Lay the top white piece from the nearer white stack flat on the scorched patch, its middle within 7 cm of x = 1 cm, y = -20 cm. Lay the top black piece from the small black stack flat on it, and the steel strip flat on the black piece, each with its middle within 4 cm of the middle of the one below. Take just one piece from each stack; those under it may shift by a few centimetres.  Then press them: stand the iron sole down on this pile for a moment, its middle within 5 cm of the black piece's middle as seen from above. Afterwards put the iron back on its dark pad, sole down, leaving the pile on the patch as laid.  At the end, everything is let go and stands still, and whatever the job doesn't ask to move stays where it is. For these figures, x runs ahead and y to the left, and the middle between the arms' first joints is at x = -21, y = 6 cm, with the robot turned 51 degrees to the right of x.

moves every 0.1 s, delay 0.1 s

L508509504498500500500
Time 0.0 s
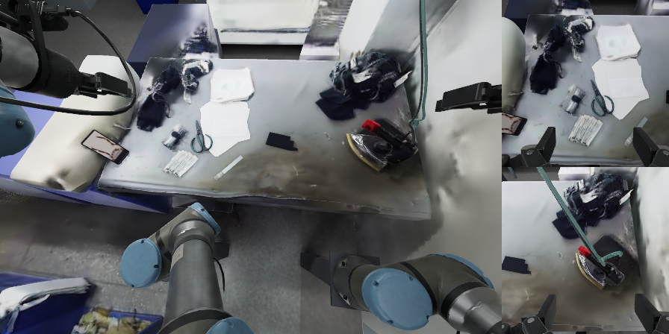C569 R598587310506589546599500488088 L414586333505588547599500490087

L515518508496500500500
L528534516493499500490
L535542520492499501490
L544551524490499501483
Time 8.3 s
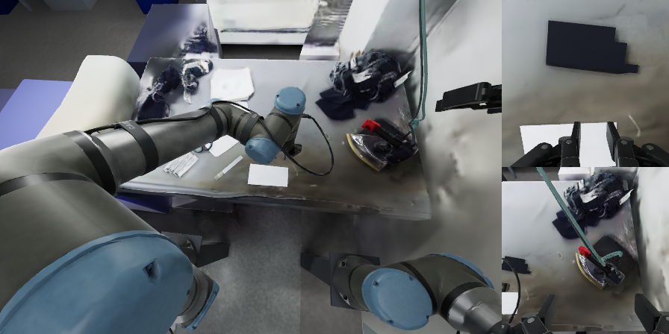C569 R598587310506589546599500488088 L515674332500600500598500478033

L478507556500506500500
L479509552500506500500
L484510539500504500500
L488507529500503500500
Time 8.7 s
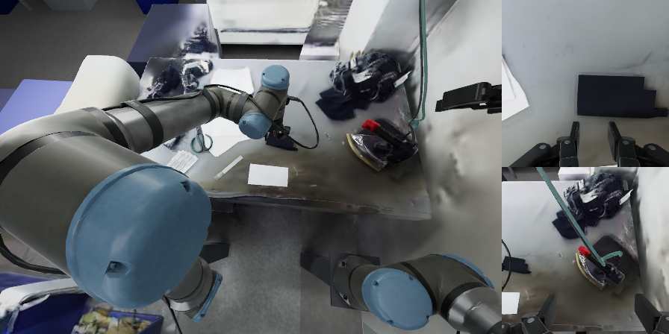C569 R598587310506589546599500488088 L508677349500600499596500472036

L494503514
L497501506
hold
hold
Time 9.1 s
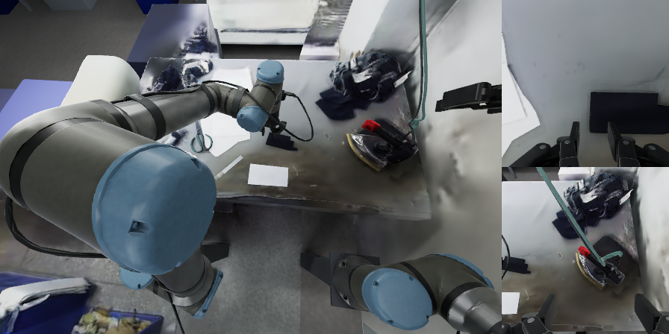C569 R598587310506589546599500488088 L506678354500600499595500470036

L501509504500501500500
L502518507500502500500
L502522507
L501518504
L500510501501500500464
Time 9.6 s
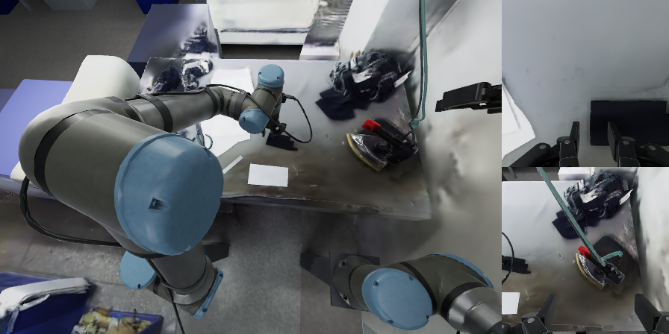C569 R598587310506589546599500488088 L507684356500600499595500469036

L500504500500500500464
L500500500500500500466
L501499500500500500481
L500500500500500500491
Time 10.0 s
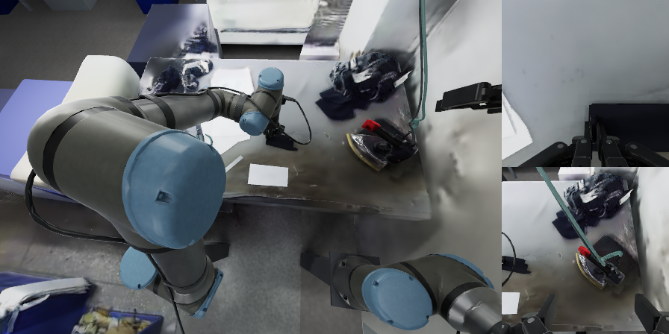C569 R598587310506589546599500488088 L507686356500600499595500469009

L500500500500500500491
L500500500500500500491
hold
L502486496
L504473492
L508452486
L510442483
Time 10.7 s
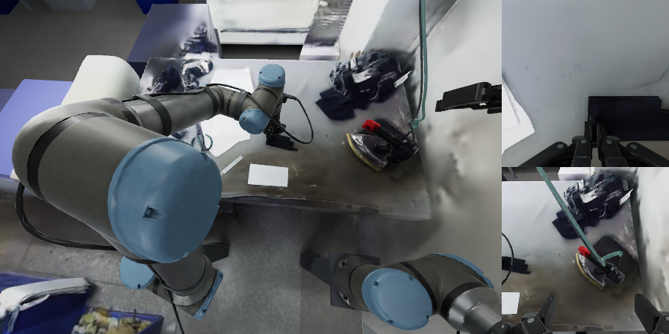C569 R598587310506589546599500488088 L508678353500600499595500469009

L513435477
L514436474
L519449463500497500491
L523461454501495500491
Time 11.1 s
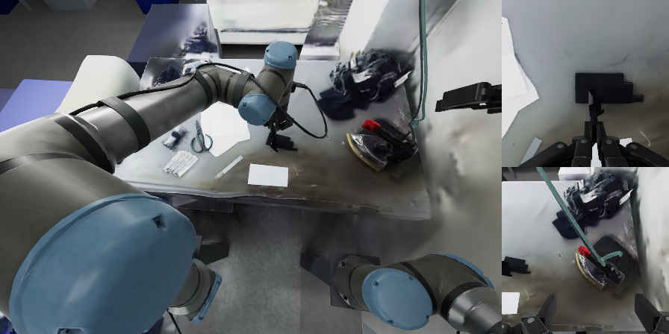C569 R598587310506589546599500488088 L513655344500600499595500469009

L527483446500492500491
L527496443500492500491
L525509442500490500491
L524512442501490500491
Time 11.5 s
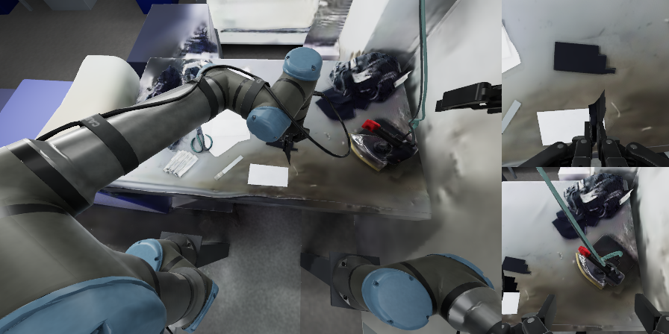C569 R598587310506589546599500488088 L521652326500600499598500478009

L501522457500492500491
L481529471500496500491
L461533491
L458532500
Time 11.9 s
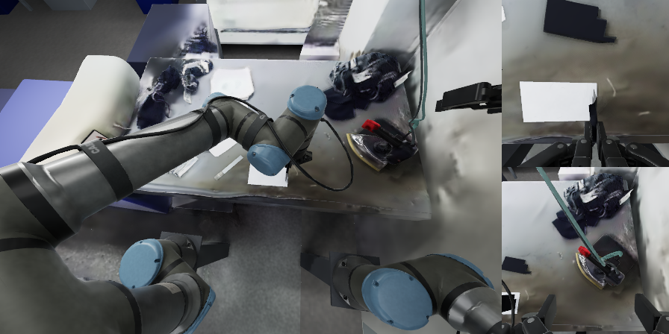C569 R598587310506589546599500488088 L518662310499600499599500487009

L457531507
L460531505
L465531505
L468533504
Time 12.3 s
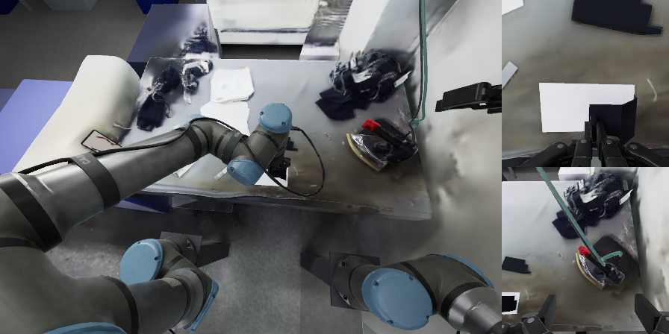C569 R598587310506589546599500488088 L503674312500600500599500487009

L474528504
L478524503
L483516503
L484514502
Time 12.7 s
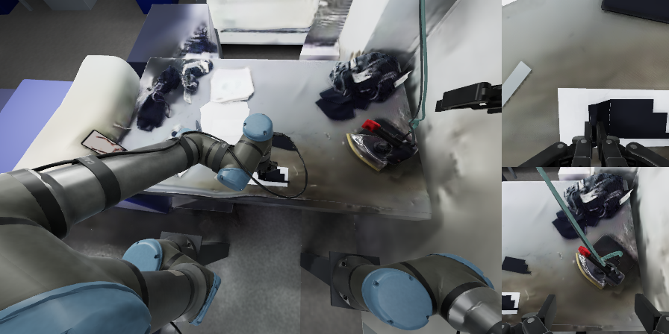C569 R598587310506589546599500488088 L495683314500600500599500487009

L490507501
L495503500
hold
hold
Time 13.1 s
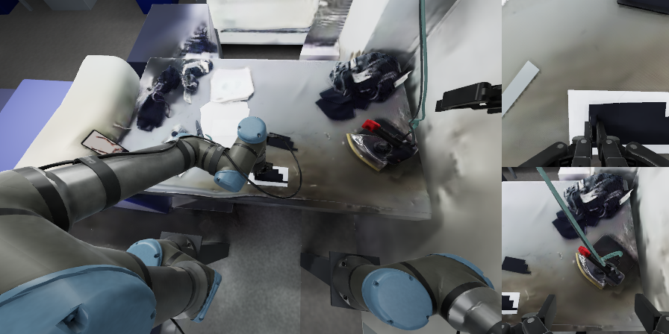C569 R598587310506589546599500488088 L492685314500600500599500487009

L500500500500500500514
L500500500500500500507
L500500500500500500507
hold
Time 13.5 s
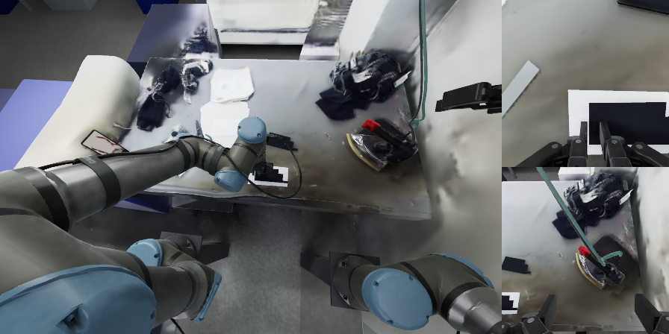C569 R598587310506589546599500488088 L492685314500600500599500487015

L499488501
L497476501
L485473506500511499511
L473480508500523499511
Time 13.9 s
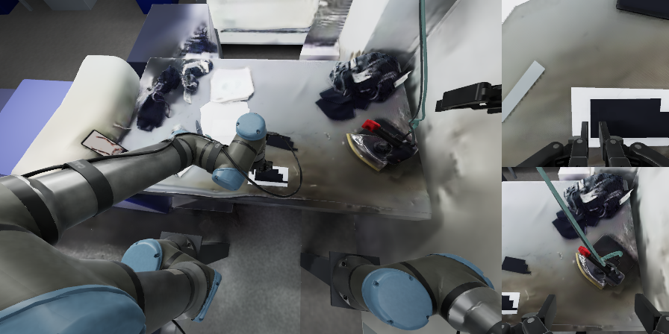C569 R598587310506589546599500488088 L491680314500600499599500485016

L460492512500531500521
L455499512500532500511
L453508513500532500510
L455511513500533500500
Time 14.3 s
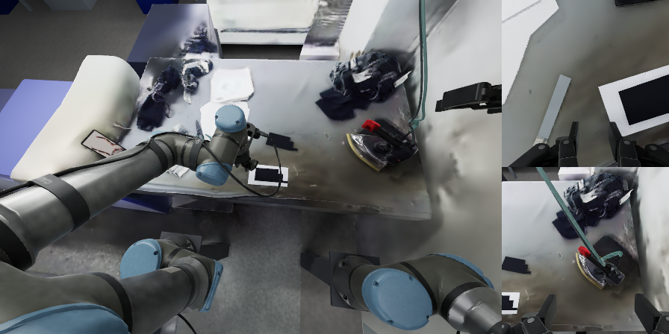C569 R598587310506589546599500488088 L475677319500600499584500446037

L464512511501526500500
L471510509500520500500
L486506504500509500500
L495503502500504500500
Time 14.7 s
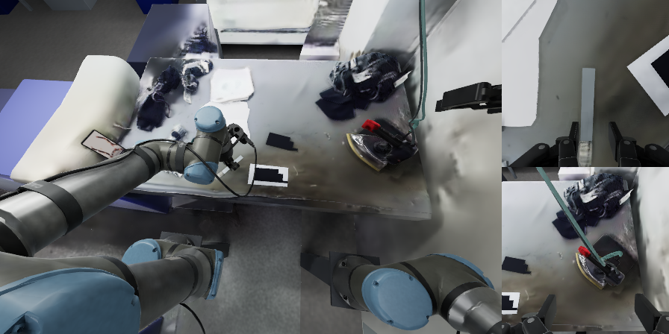C569 R598587310506589546599500488088 L464681322500600500566500425037

hold
hold
hold
hold
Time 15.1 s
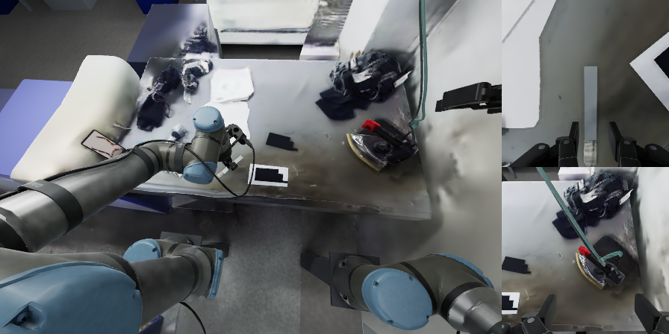C569 R598587310506589546599500488088 L464681322500600500566500425037

L500509502
L500517504
L500520504
L500515502
L500508500
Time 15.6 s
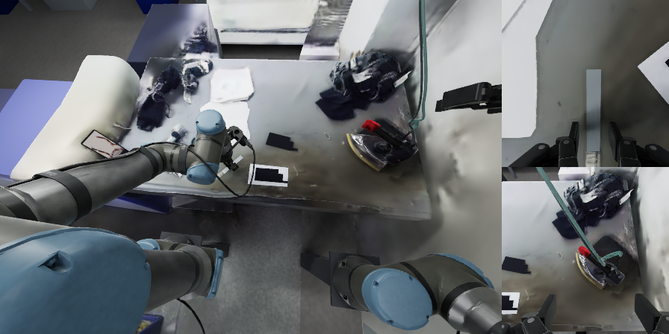C569 R598587310506589546599500488088 L464686324500600500566500425037

L500503500
hold
hold
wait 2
L500500500500500500462
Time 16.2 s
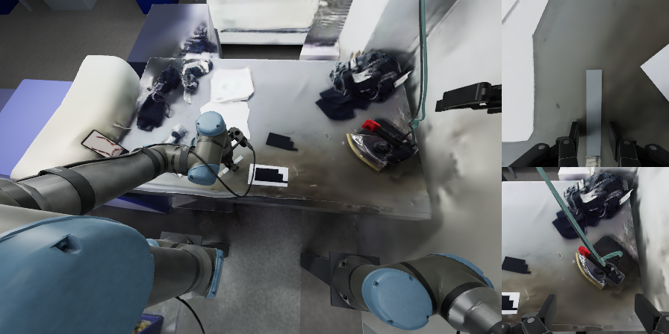C569 R598587310506589546599500488088 L464688324500600500566500425037

L500500500500500500462
L500500500500500500464
L500500500500500500480
L500500500500500500483
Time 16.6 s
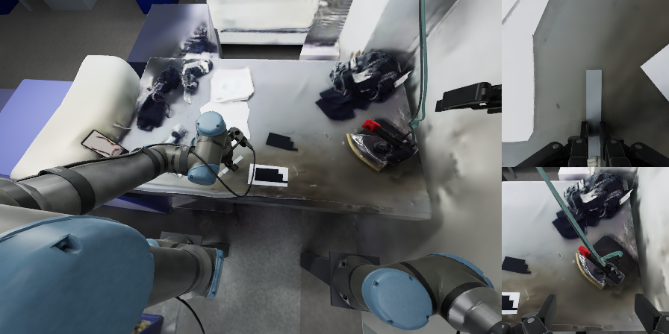C569 R598587310506589546599500488088 L464688324500600500566500425016

L500500500500500500483
L500500500500500500483
hold
L500486500
L501472500
L517466496500509500490
L533471492500518500490
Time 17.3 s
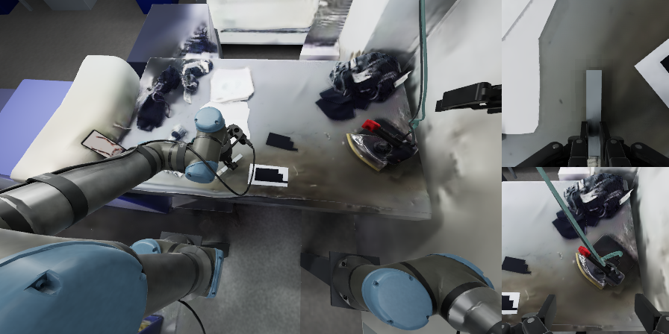C569 R598587310506589546599500488088 L465680323500600500565500424016

L553482487500530500490
L560490486500534500490
L566497483500537500490
L566497483500536500490
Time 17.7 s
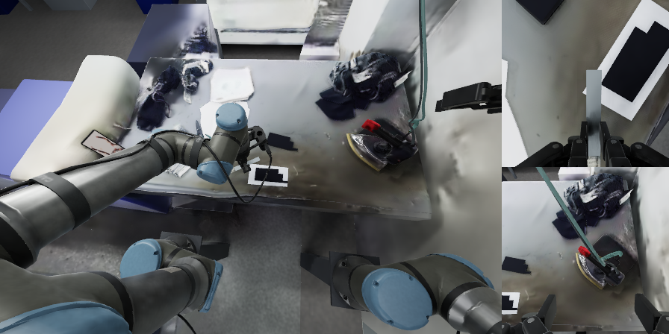C569 R598587310506589546599500488088 L483676319500600500534500406016

L561501484500535500490
L555505486500534500490
L535517491500521500490
L519524495500509500490
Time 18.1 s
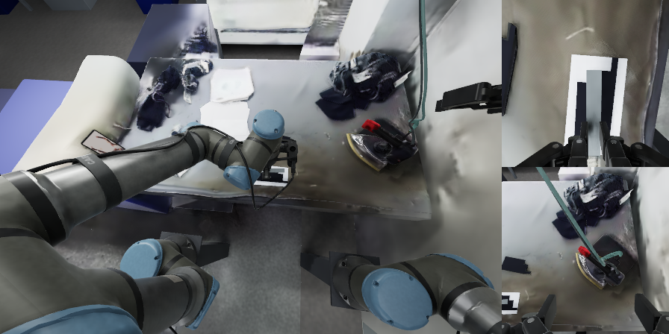C569 R598587310506589546599500488088 L504677313500600500491500400016

L505524499
L502518499
L500509499
L500504499
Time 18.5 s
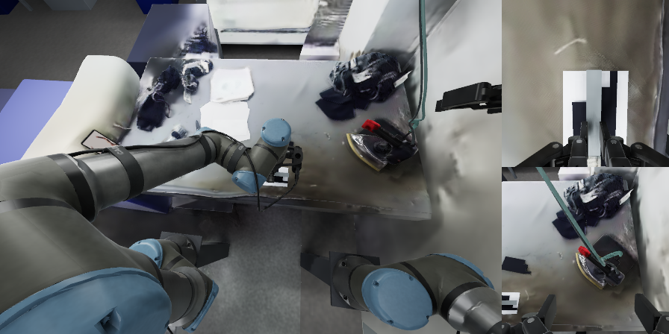C569 R598587310506589546599500488088 L507684313500600500487500401016

hold
hold
R494511503494494498500 L500500499500500500514
R488522505487488496500
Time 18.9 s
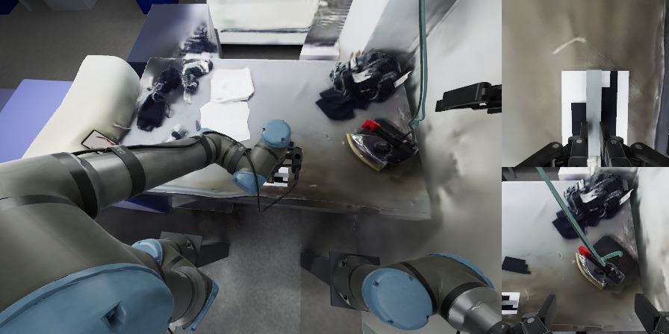C569 R598587310506589545599499489088 L507684313500600500487500401016

R482533508480481493492
R480536509478480492492 L500499500500500500496
R478539510477478492488 L499486500500500500489
R478539510476478492495 L499473500500500500490
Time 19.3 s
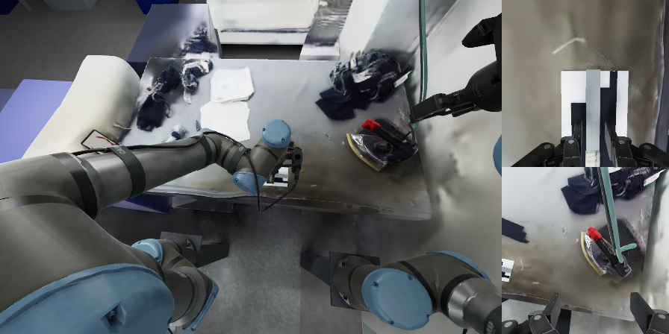C569 R591600313506598520598490516080 L507684312499600499487499401019

R479539509476478492490 L484461504500500496508
R479538510476478492494 L468460506499500492509
R482537510477478492490 L449462509499499488519
R484536511477478492500 L444466509499500487512
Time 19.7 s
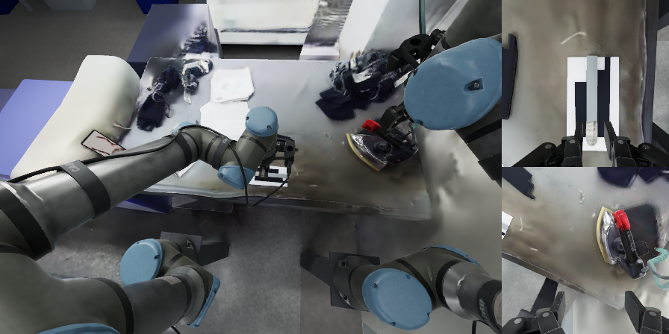C569 R583615317514599492588491546069 L498669314508600498487499401028

R491534512477478492491 L439468510499500486523
R496532513476478492495 L439468510499500486513
R507532518484485494495 L439468510498500486522
R515533522492492497500 L439468510498500486512
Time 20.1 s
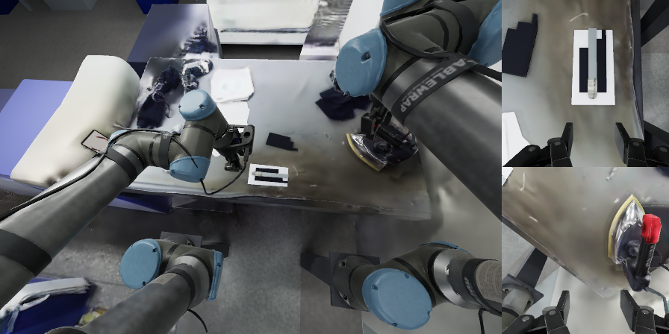C569 R581627322529591470573500569060 L475658318526597497488500401052

R530531527 L439467510498500486523
R540529528 L439467511499500486512
R546525529 L445470509499500488520
R546522529 L449473508499500489509
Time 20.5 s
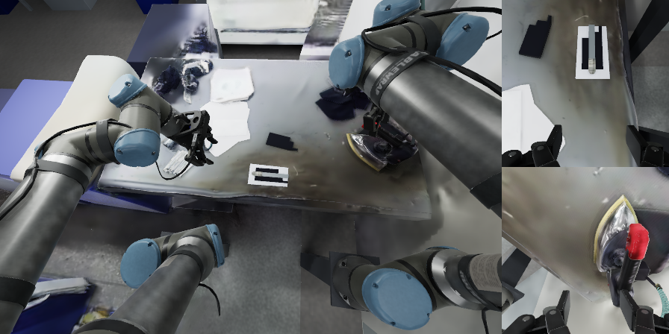C569 R594638332529591470571500570060 L453646322542590494487499401075

R536517523 L463480506500500492512
R527513517 L473486505500500494500
R513506509 L489494502
R506502504 L495497501
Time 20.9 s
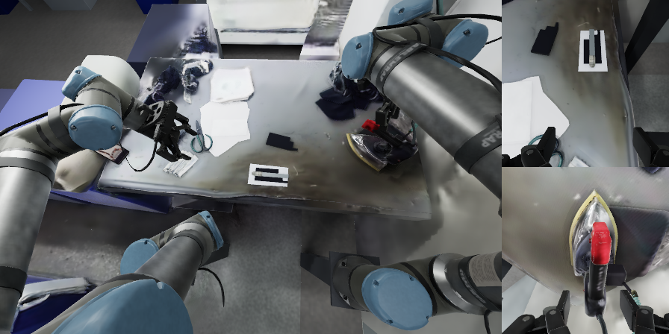C569 R605643338529591470571500570060 L442640323549587493487500401087

hold
hold
hold
R504510498
R507519495
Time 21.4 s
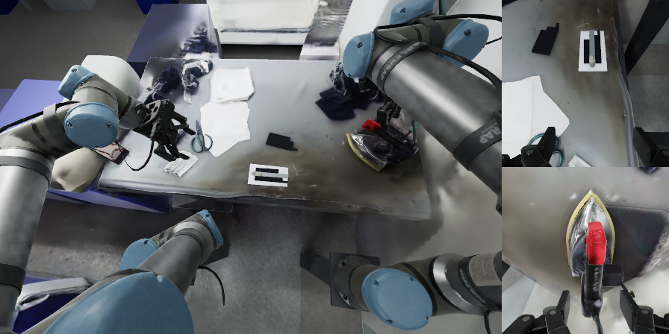C569 R605643338529591470571500570060 L442640323550587493487500401087

R511529492
R511531491
R511530491
R509526491
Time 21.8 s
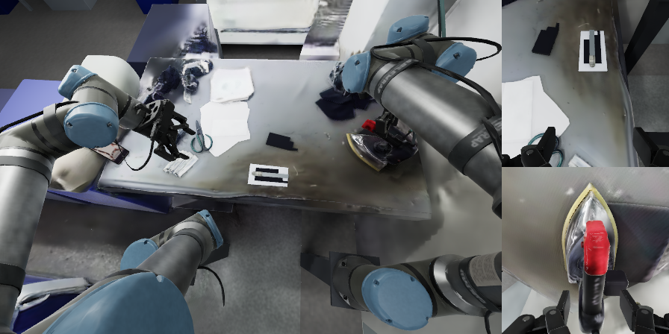C569 R609654335529591470571500570060 L442640323550587493487500401087

R507520493
R506517494
R504510497
R502505498
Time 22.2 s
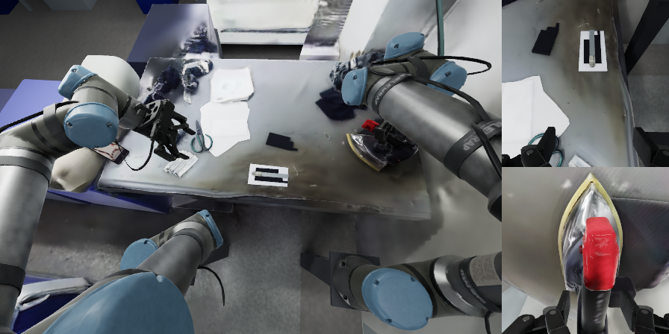C569 R611660333529591470571500570060 L442640323550587493487500401087

hold
hold
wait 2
R500500500500500500460
R500499500500500500460
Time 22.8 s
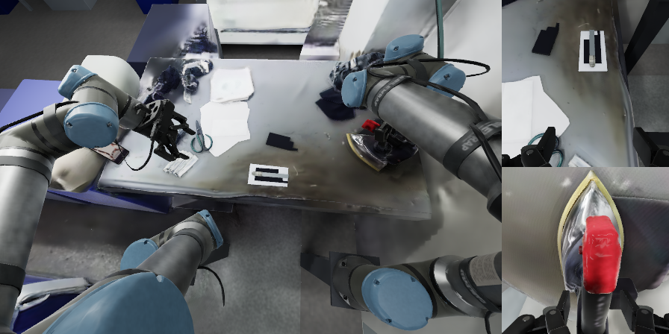C569 R611661333529591470571500570059 L442640323550587493487500401087

R500498500500500500460
R500497500500500500460
R501495501500500500469
R501494501500500500468
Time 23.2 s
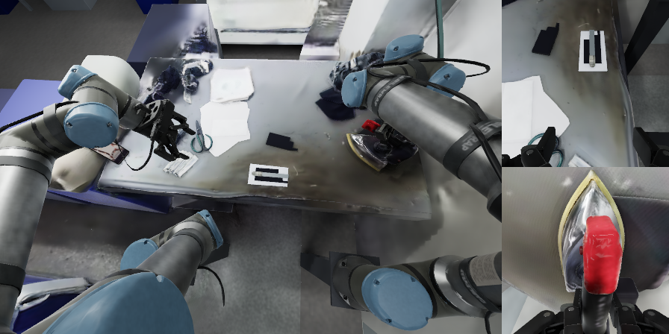C569 R611660333529591469572501570032 L442640323550587493487500401087

R500491502500500500468
R500490501
R500500500
R500500500
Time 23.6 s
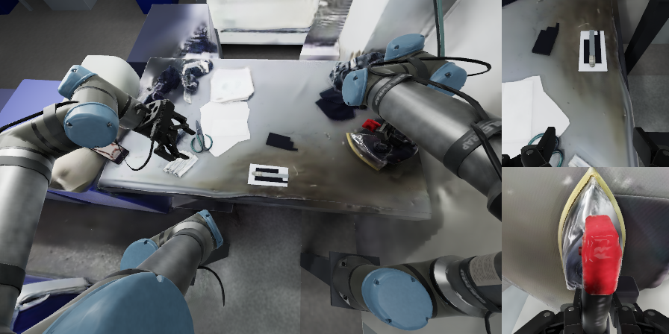C569 R611659333529590469572501570032 L442640323550587493487500401087

R500505500
hold
hold
hold
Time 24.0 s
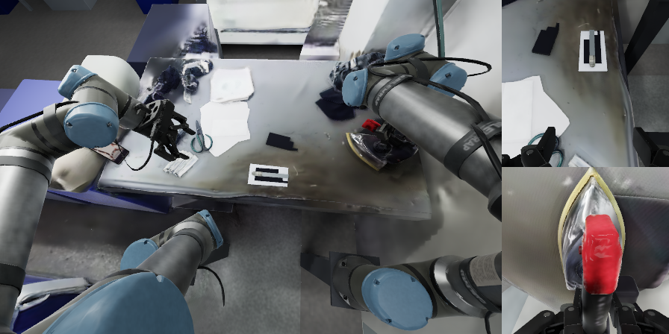C569 R611660333529591469572501570032 L442640323550587493487500401087

hold
R501498500
R501497500
R501494500
R500492500
R500487501
R500483502
R500481502
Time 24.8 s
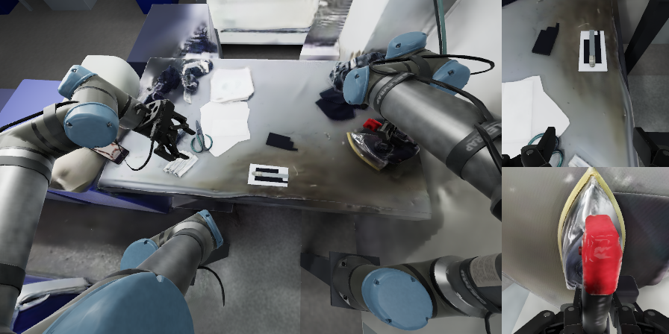C569 R611657332529590469572501570032 L442640323550587493487500401087

R500481502
R500487502
R500492502
R500497501
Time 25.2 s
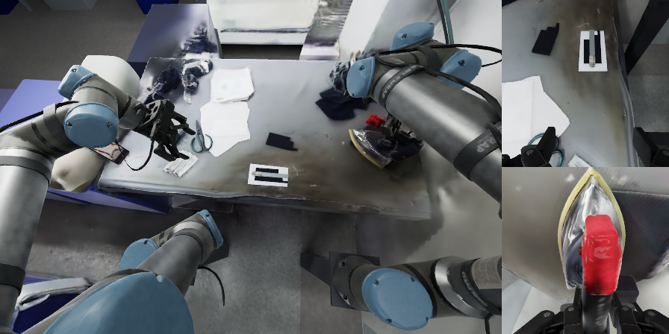C569 R611653332529590469572501570032 L442640323550587493487500401087

R500497501
R500498501
hold
hold
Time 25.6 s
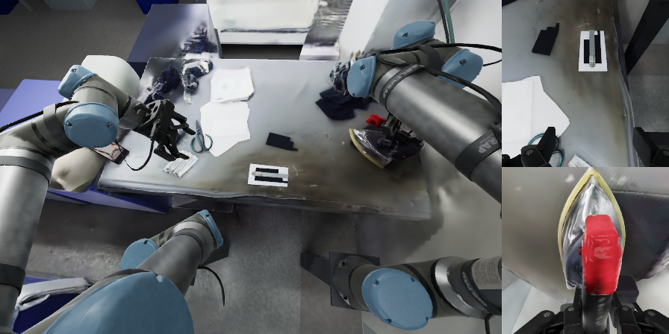C569 R611652333529591469572501570032 L442640323550587493487500401087

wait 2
R498494500
R497487500
R484484497500497500490
R473485495500495500490
R455492490500491500490
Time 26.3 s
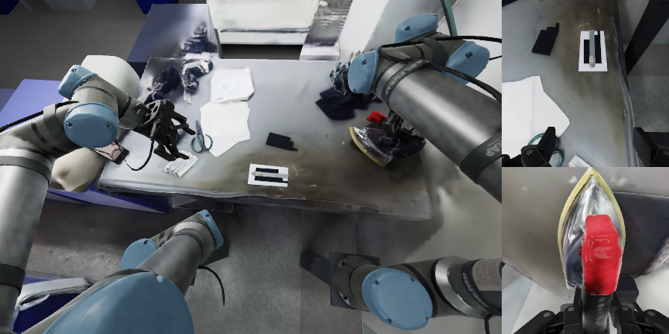C569 R607647332530591470569500572032 L442640323550587493487500401087

R448498488499490500490
R439503485499488500490
R438502486500488500490
R436502485500488500490
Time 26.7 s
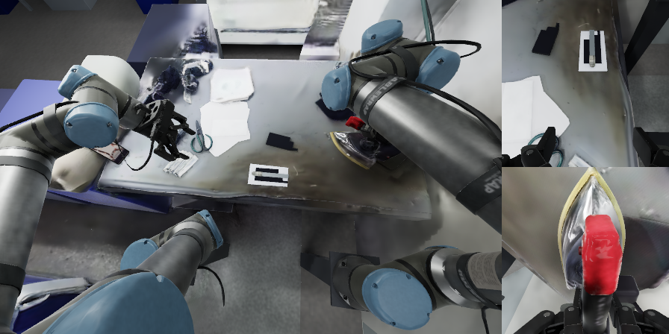C569 R586647328534590475559500581032 L442640323550587493487500401087

R436502486500488500490
R436503486499488500490
R437503485499488500490
R437502485500488500490
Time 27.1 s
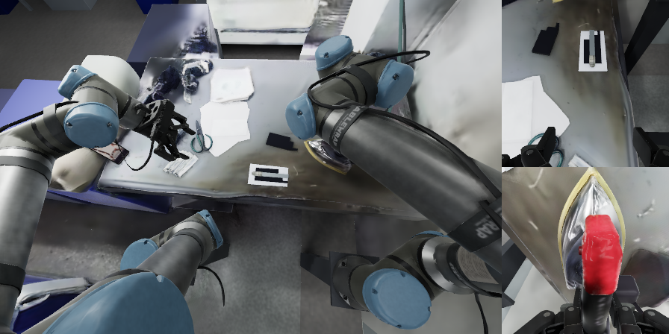C569 R562647323538591480545501589032 L442640323550587493487500401087

R437502485500488500490
R437502485500488500490
R437503486499488500490
R436503486500488500490
